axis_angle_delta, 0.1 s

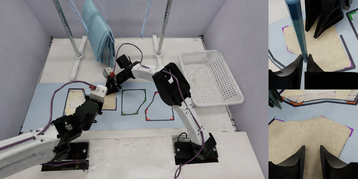R 308 147 22, -50 83 -26, 86 51 -1, 24. L 237 165 83, 88 -16 -44, -27 -94 -20, 7. Camera -10 7 692, 44 -3 -90, -1 -100 3

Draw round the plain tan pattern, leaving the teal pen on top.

right position: 0.0 0.0 0.0; rotation: -0.59 0.72 -0.37 0.1; gripper: 2.4
left position: 3.0 -1.1 1.1; rotation: -0.38 0.05 -0.92 16.1; gripper: 0.0
